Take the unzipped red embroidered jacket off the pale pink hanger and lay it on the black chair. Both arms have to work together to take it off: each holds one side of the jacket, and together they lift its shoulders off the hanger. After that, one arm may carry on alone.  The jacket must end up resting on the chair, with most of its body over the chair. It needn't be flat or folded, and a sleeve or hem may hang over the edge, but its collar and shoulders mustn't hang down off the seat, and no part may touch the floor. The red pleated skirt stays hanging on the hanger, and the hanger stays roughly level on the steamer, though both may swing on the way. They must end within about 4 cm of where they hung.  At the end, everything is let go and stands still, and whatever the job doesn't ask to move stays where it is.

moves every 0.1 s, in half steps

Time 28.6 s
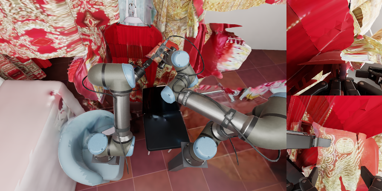C559 R537677430487566574556443560088 L523681440568459560515427434004

R513438419 L504486496492502504495
R517440423 L506474492484504507495
R528434428490506503500 L513456485475506515495
R538426428483510509500 L517446483471506518495
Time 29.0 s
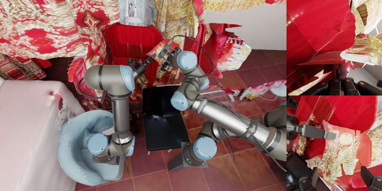C559 R541666416488568572557445561088 L525675438572470563518420442004

R555420427471518514500 L523436477465508522495
R565420426465522516500 L528434476461510522495
R581422427459524518500 L532434472463510522495
R587430427459520518500 L536436470465510522495
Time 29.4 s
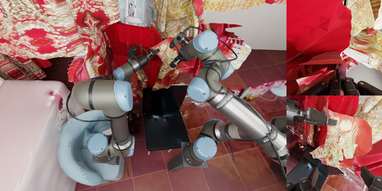C559 R553652402489582556570466563088 L529664434577496563527412462004

R592450431467512516500 L540448470471512520495
R594466436473506514500 L542456472475512519495
R604486436483498511500 L547476477485512513495
R612492435487494509500 L553488477491510509495
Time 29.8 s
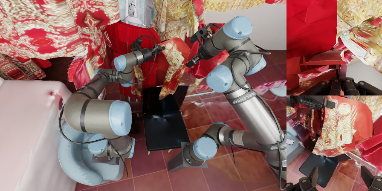C559 R568647392484589543574482564088 L536657430581513558534410473004

R624500435494488508500 L573504480498510506495
R634502436494488508500 L591510484500510506495
R642504439498486508500 L609514485502510506495
R646504439498486508500 L617516483504508506495
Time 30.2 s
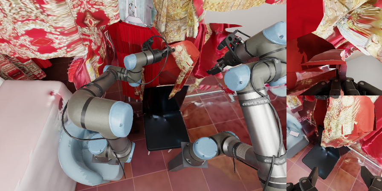C559 R596647379476589538569488572088 L554658426584517552536411471004

R643506449500484506500 L615514479502508504495
R639506456500486506500 L612510477500508504495
R630506470500486508500 L606504464496510506495
R624508475500486508500 L607504452496512508495
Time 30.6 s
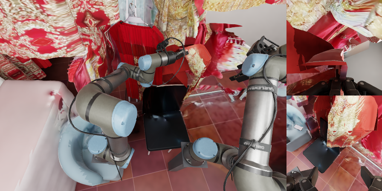C559 R618649372470589535563491577088 L571660423585519549537412469004

R621514483500486508500 L604502434492514507495
R621520483500486508500 L605502422490514507495
R625528486499486510500 L590502411488514507495
R627532488501484510500 L576502408488512505493
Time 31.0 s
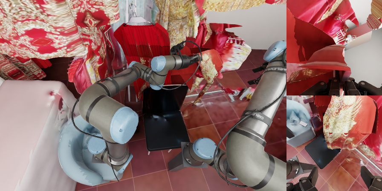C559 R641653369461587531556495583088 L589660410588526541539413471007

R627538488501484510500 L541498412486506503493
R627540488501484510500 L521492413486502501492
R623544487501484510500 L497484412480496501491
R619544489501486510500 L492478407472496500491
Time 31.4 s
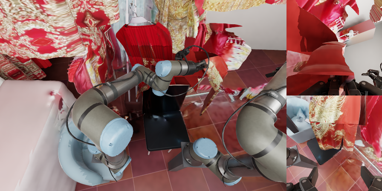C559 R667662367452583526546498589088 L594658392587532536541411481010

R609542491502486508500 L486464405466492500490
R603542492502486508500 L484458407464492500489
R591538492502488508500 L483450413464492498488
R583536491502490508500 L483448421466492498488
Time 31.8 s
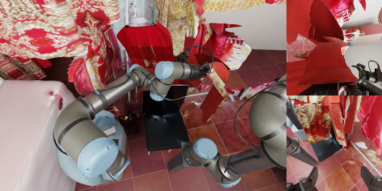C559 R685669366445580523538500592088 L590651376585540533541409504013

R564528494502492506500 L488440435472494496487
R552524495502494504500 L489438445478494499490
R530514496 L491424455482494497490
R518506495 L491412457484494497488
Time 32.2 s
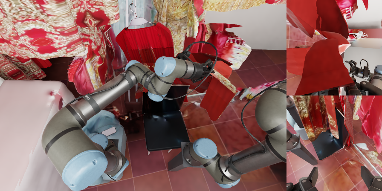C559 R693674365442579521535500594088 L588639367584544531539410520011

R506500498 L490396461484494495488
R504498498 L490386461484494495489
L490376463486492495490
L490370463486492495490
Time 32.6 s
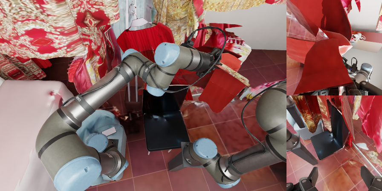C559 R694674365442579521535500594088 L586619361584545531536412531009

L490374469488492495490
L490378471488492495492
L494384474490492495493
L493392478490492495494
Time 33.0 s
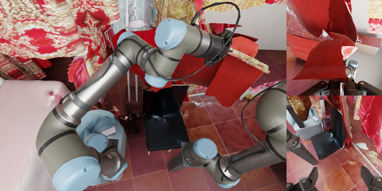C559 R694673365442579521535500594088 L584599356583545533532413538005

L497410484492494498495
L497422486494496498495
L499448490494496500495
L498464492
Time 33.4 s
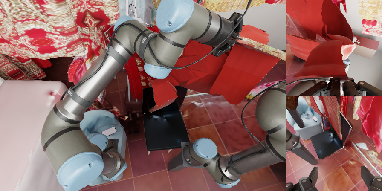C559 R694673365442579522535500594088 L582584354583545534529415543004

L502484496
L504492498
L504500500
hold
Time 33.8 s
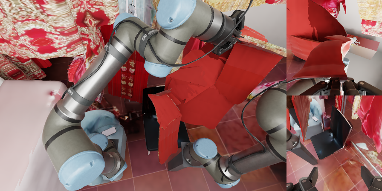C559 R694673365442579522535500594088 L583582353582545534529415544004

hold
hold
hold
hold
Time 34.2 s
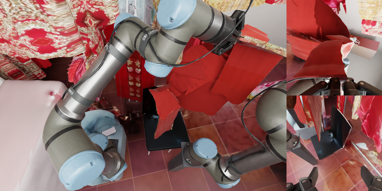C559 R694673365442579522535500594088 L583582354582546534529415544004

hold
hold
hold
hold
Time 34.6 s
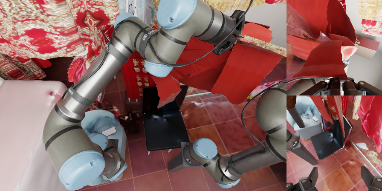C559 R694673365442579522535500594088 L583582353582546534529415544004

hold
hold
hold
hold
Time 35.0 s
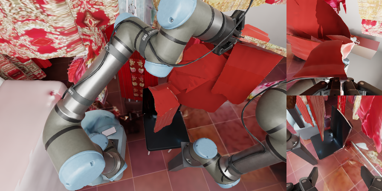C559 R694673365442579522535500594088 L583582353582546534529415544004

hold
hold
hold
hold
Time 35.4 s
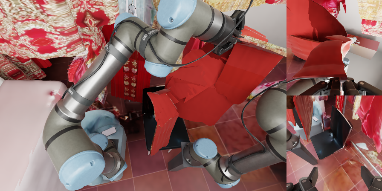C559 R694673365442579522535500594088 L583582353582545534529415544004

hold
hold
hold
hold
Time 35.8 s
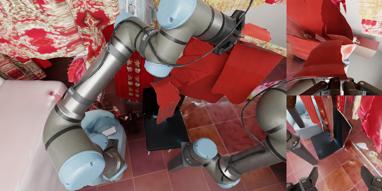C559 R694673365442579522535500594088 L583582353582545534529415544004

hold
hold
hold
hold
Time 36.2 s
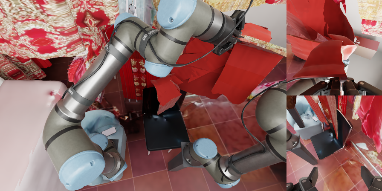C559 R694673365442579522535500594088 L583582353582545534529415544004

hold
hold
hold
hold
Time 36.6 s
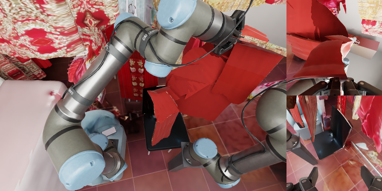C559 R694673365442579522535500594088 L583582353582545534529415544004

hold
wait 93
L498510502
L498522504
L493546510496502504495
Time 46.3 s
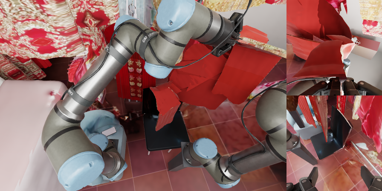C559 R694673365442579522535500594088 L583585354582546533529415544004

L491562513494502506495
L487588521492504507495
L487602523494504508495
L484620527494504508495
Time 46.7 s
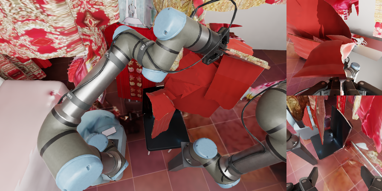C559 R694673365442579522535500594088 L581602358581551529534419548004

L484630529492504507495
L484642531490506507495
L484646533489506509495
L484650533491506509495
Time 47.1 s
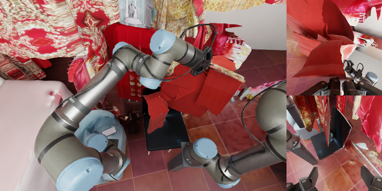C559 R694673365442579522535500594088 L578628364578558523541424551004

L484652533491504509495
L486648531494506506495
L488644529494506506495
L490638529494506504495
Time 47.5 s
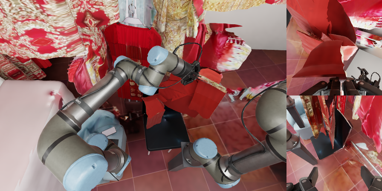C559 R694673365442579522535500594088 L575656369576562518546429553004

L492632528494504504495
L492628528496506502495
L494628528498510502495
L494632530500512500495
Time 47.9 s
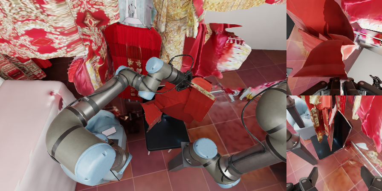C559 R694673365442579522535500594088 L574679375576563513549431553004

L494634530500512500495
L494634528500512500495
L494634528500514500495
L497634524500512498495
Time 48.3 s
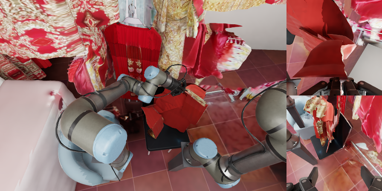C559 R694673365442579522535500594088 L573704380577563507553430548004

L495632522502512498495
L497632514500508500495
L495630512
L498630506
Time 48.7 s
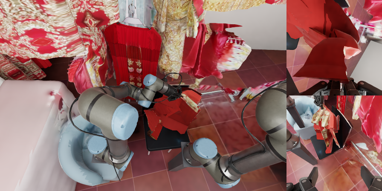C559 R694673365442579522535500594088 L573728383578563504555430545005

L496626506
L498626502
L496626502
L498624500
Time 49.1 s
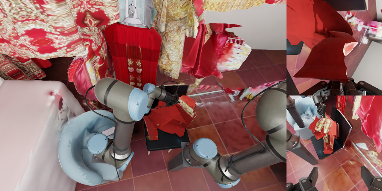C559 R694673365442579522535500594088 L573748384578563504555430545004

L496622500
L496618500
L496616500
L498610502
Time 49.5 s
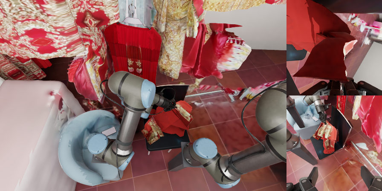C559 R694673365442579522535500594088 L572770384578563503555430545004

L500608504
L502604504502500498495
L504604504502500496495
L506600506504498492494
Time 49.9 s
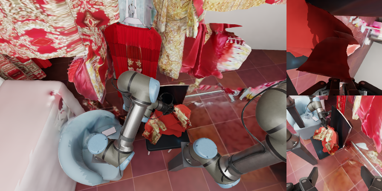C559 R694673365442579522535500594088 L573791385579561505554428544008

L508600506505498490492
L510596507507496486491
L510594507507496486491
L510588505507496486490
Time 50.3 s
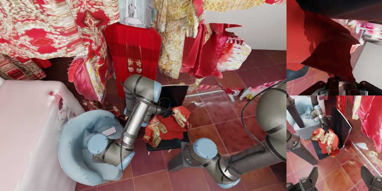C559 R694673365442579522535500594088 L575808387584554510546421541010

L508582504509498487490
L506572502507498488490
L502566502505498490490
L500562500504496492490
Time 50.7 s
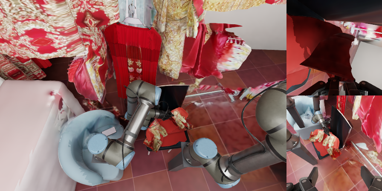C559 R694673365442579522535500594088 L576820388587547514540416537009

L498562500504496494490
L498560500504496494491
L498556500502498494492
L496552498502498494492
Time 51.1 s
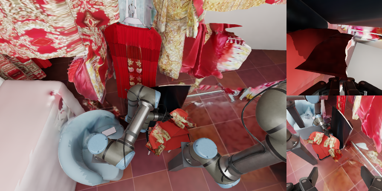C559 R694673365442579522535500594088 L576830388589543517535413535007

L496546498502498496493
L498534498
L498526498
L498512498
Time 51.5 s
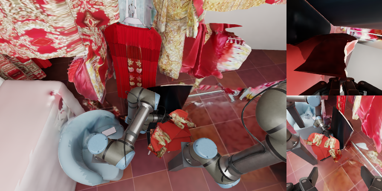C559 R694673365442579522535500594088 L576835389589541518534412534006

L498508496
L498506496
L498506498
L498506498
L498506496
L498506496
L498506496
L498506498
L498506498
L498506498
L498506498
L498506498
L496502496500500498494
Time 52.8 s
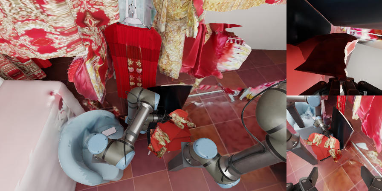C559 R694673365442579522535500594088 L575836389589541518533412534006

L492498496502500494494
L488490495505498490494
L484486497507498488494
L482482497509498489495
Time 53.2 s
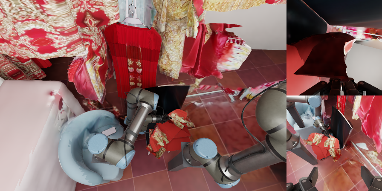C559 R694673365442579522535500594088 L574834388591536520529409531004

L482480497509498487495
L486484497507498490495
L490490497504498492495
L494496500
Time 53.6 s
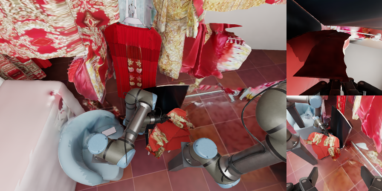C559 R694673365442579522535500594088 L571831388593528523522406527004

hold
hold
hold
hold
hold
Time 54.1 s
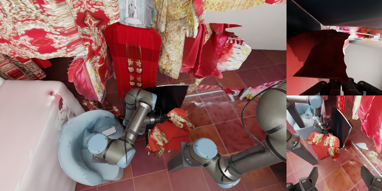C559 R694673365442579522535500594088 L571830388593528523521406526004

L500502498500500500515
L500500498500500500515
L500500498500500500515
L500500500500500500505
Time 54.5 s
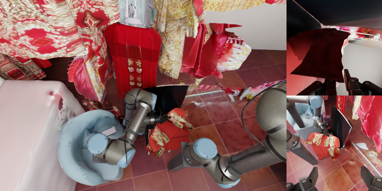C559 R694673365442579522535500594088 L571831387593528523521406527019

hold
hold
hold
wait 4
L502500500500500500520
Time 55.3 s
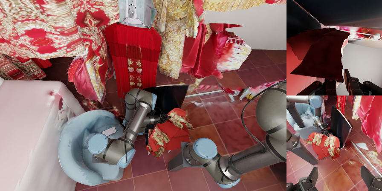C559 R694673365442579522535500594088 L571831388593528523521406527020

L500500500500500500520
L500500500500500500519
L500500500500500500506
hold
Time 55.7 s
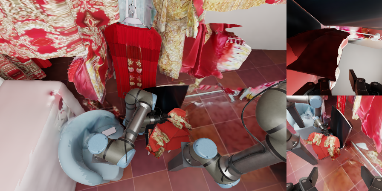C559 R694673365442579522535500594088 L571831388593528523521406526040

hold
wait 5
L490496497
L480494495
L462488492
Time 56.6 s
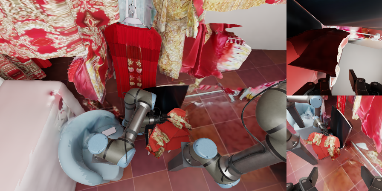C559 R694673365442579522535500594088 L569830387593528523522406527040

L452482491
L445476489
L445472489
L456468491
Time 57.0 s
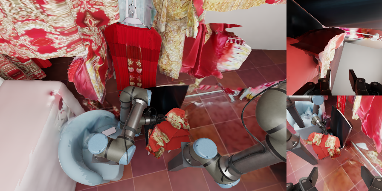C559 R694673365442579522535500594088 L559826384593528523522406527040

L468466494
L486452497
L494438500
L504410502
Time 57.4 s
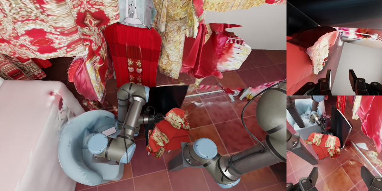C559 R694673365442579522535500594088 L556819384593528523521406527040

L506394502
L508380502
L506376502
L506382502
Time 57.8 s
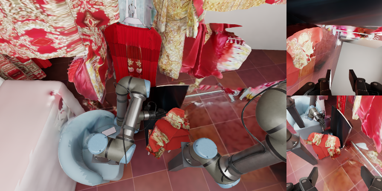C559 R694673365442579522535500594088 L557798384593528523521406527040

L506390502
L506420502
L504442500
L502474500
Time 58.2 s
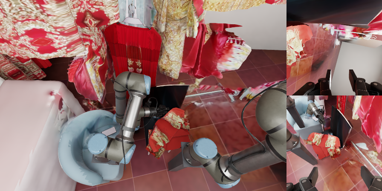C559 R694673365442579522535500594088 L558781384593528523521406526040

L502488500
hold
hold
hold
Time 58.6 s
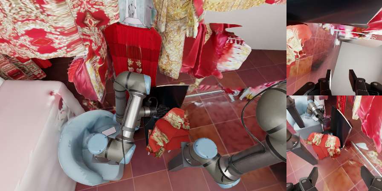C559 R694673365442579522535500594088 L558781384593528523521406527040

hold
hold
hold
hold
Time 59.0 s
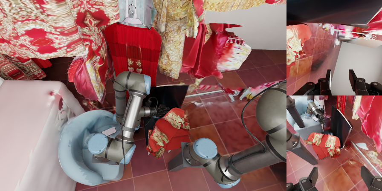C559 R694673365442579522535500594088 L558781384593528523521406527040

hold
hold
hold
hold
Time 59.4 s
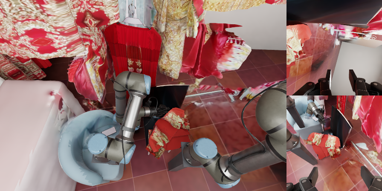C559 R694673365442579522535500594088 L558781385593528523521406526040

done
